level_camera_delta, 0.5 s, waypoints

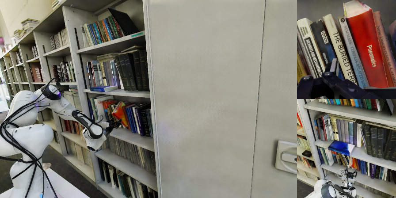R -322 432 1252, 44 -35 82, 88 2 -47, 88. Camera 611, -2 21 98, 100 8 0

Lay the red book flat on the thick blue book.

R506500507499512463501
